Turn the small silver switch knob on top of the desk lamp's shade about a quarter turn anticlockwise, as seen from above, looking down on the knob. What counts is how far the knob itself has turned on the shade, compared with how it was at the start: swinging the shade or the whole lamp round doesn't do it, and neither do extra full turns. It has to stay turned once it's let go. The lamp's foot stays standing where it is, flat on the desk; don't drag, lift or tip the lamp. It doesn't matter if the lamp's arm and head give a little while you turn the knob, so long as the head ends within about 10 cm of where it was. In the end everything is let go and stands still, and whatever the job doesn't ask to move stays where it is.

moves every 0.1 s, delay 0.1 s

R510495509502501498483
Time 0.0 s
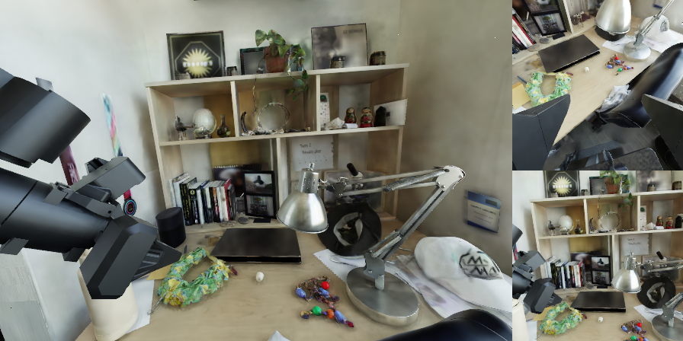C511 R462539309547566559577502437086

R519490519505502496483
R532482530509504493495
R539479537511505492507
R543479539511505492500
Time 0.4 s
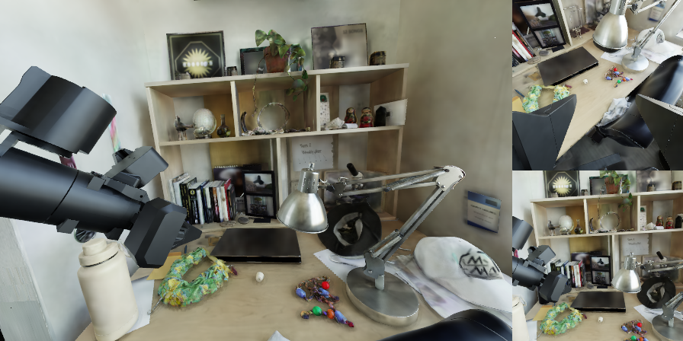C511 R473534320554556563575503434069

R543480538511505492500
R541482537512505492500
R541482535512505491500
R539485533512505492500
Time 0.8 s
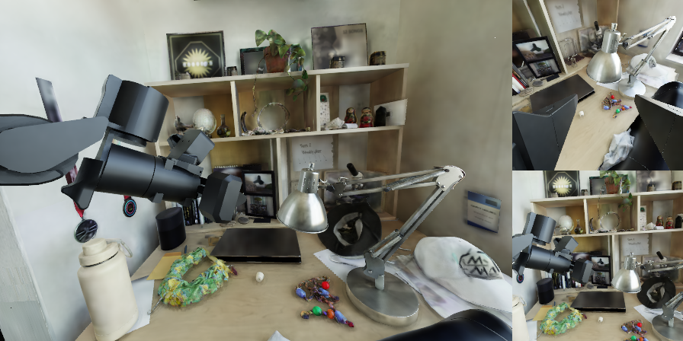C511 R487528333562541566571505430068

R539486532512505492500
R538490530512505492500
R537490528512505492500
R535492525513505492500
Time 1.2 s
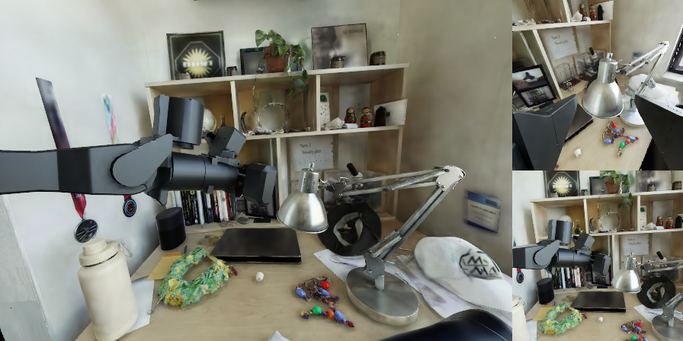C511 R505523347572521567566509426068

R533493524513504492500
R529496519511504493500
R524498515509503494500
R517499510507503496500
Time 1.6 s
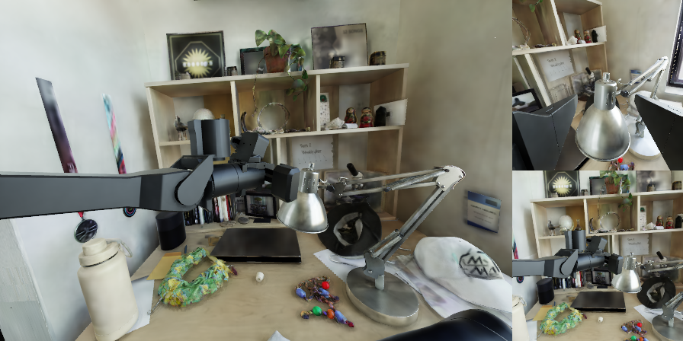C511 R516522354576505565564514424068

R511500507505502497500
R505499503503501499500
hold
hold
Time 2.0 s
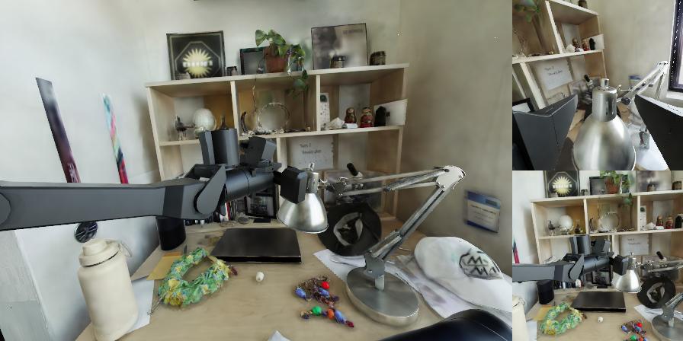C511 R520522357577499563562517424068

hold
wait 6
R507504506
R513508511501500499500
R518511516
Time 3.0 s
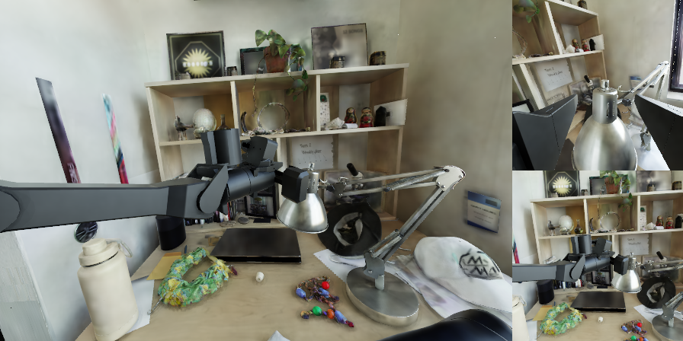C511 R521523358578498563562517424068

R520513518501500499500
R519511517501500498500
R517510514
R514507512
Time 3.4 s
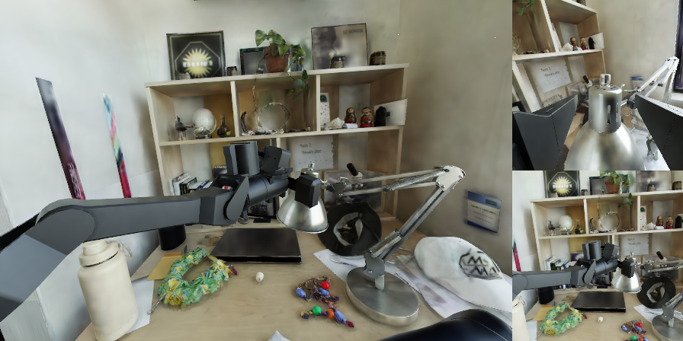C511 R529528365578496563562517424068

R511505510501499499500
R507503507
R506505506
R504502505
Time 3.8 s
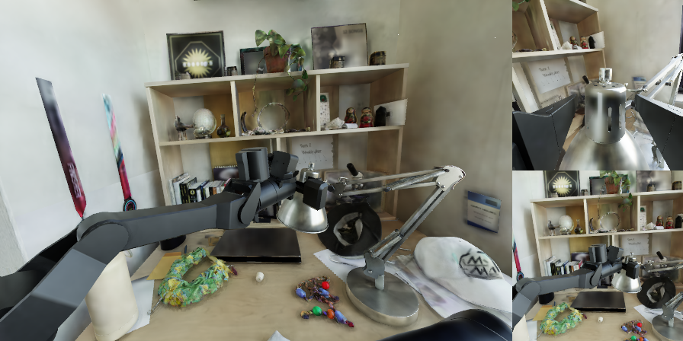C511 R534531368577495563563517424068

R504501503
R501501502
hold
hold
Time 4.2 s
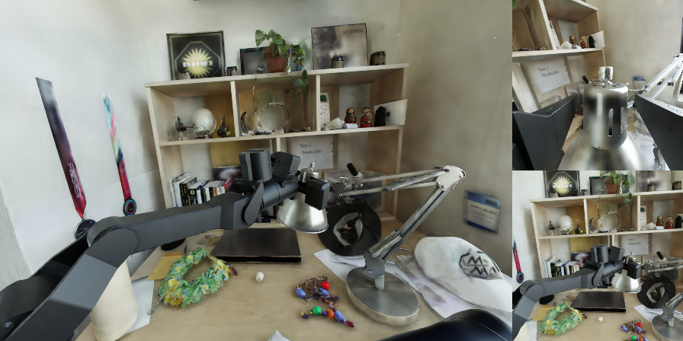C511 R535531369577495563563517424068

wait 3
R500501500500500500495
R501500500500500500495
R500501500500500500495
R499498500501500500495
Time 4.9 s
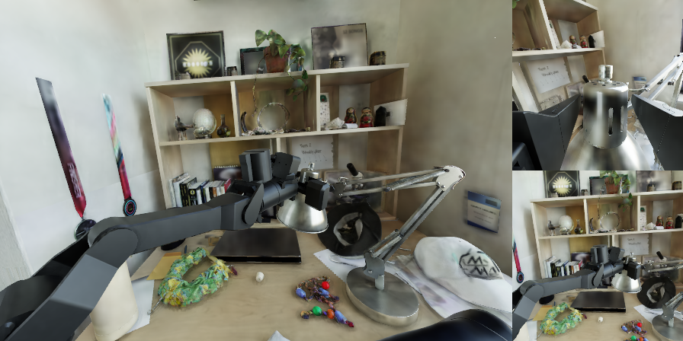C511 R535532369577495563563517424063

R500499500500500500495
R501499499500500499495
R500499500500500500495
R500501500500500500495
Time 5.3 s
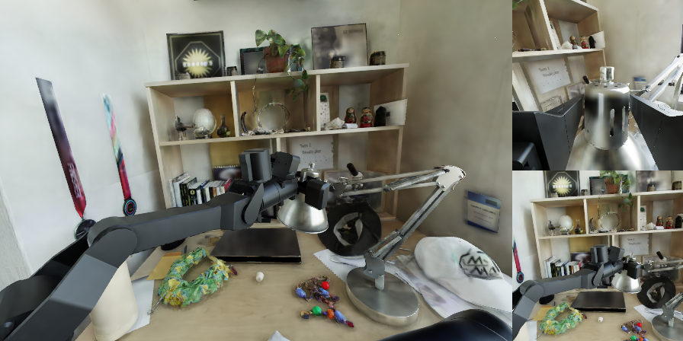C511 R534531369577494564564517425052

R500500500500500500495
R500501500500500500495
R500500500500500500508
R499501495500497500500
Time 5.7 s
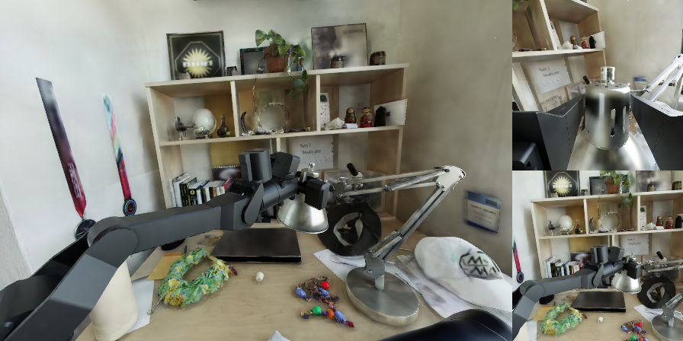C511 R534531369577494564564517425051

R498502490500493500500
R498501488500493500500
R498499489500494500500
R498500490500494500500
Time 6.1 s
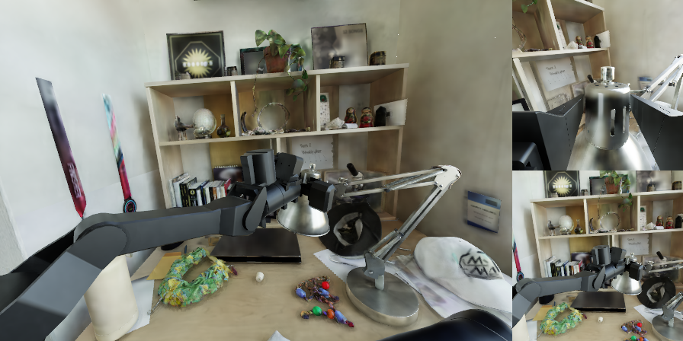C511 R534531366572494569569517430051

R498501491500494500500
R499499492500495500500
R499499492500495500500
R499500493500495500500
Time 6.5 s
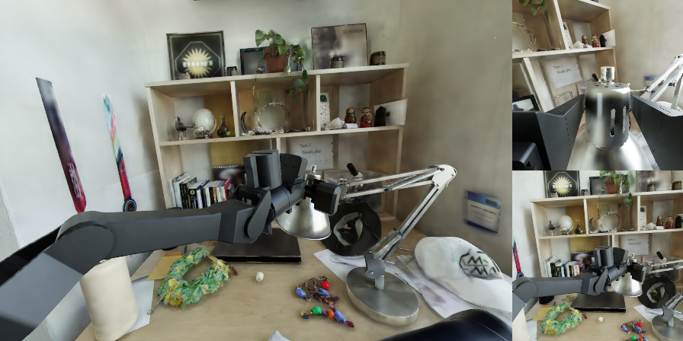C511 R533531362566494575574517435051

R499499494500496500500
R500499494500497500500
R500500494500497500500
R500498495501497500500
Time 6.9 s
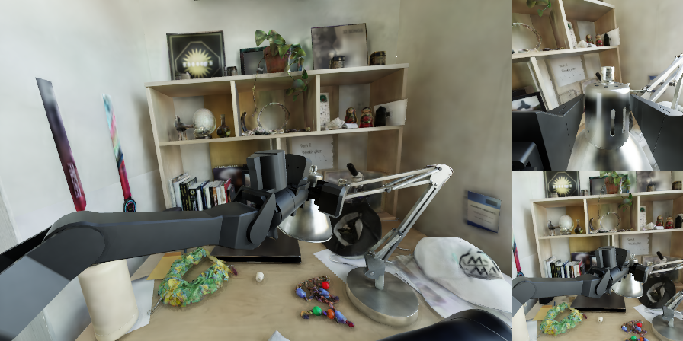C511 R533531359562494579578517440051

R500500496
R500498496500498500500
R500500496500497500500
R500499495500497500500
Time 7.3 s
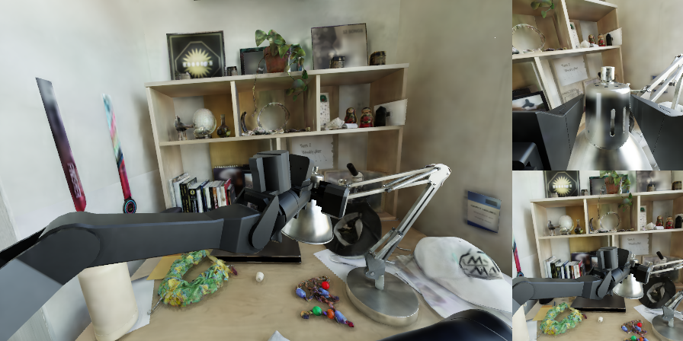C511 R533531358559494581580517443051

R500500495500498500500
R500499496501497500500
R500498495
R500499494500497500500
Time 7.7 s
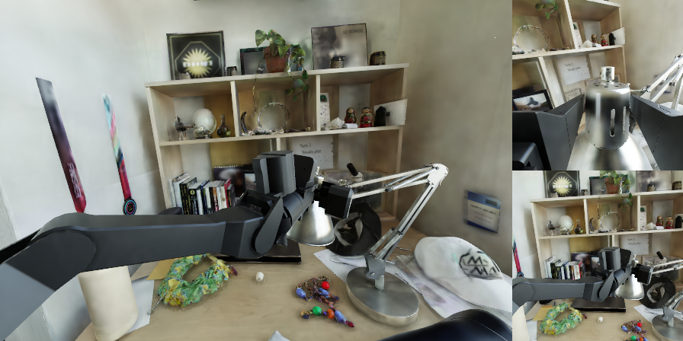C511 R533531356556494583582518446051

R499499496500497500500
R500498497
R500499498
R501499498
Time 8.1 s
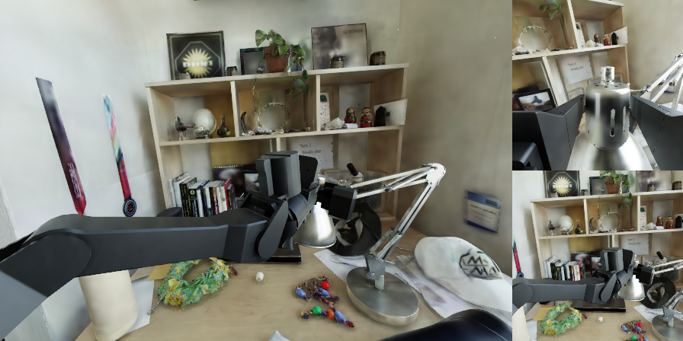C511 R533531355554494584584518448051

hold
hold
hold
R499497500
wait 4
R500500499500500501518
R500499500500500500518
R500499500500500500510
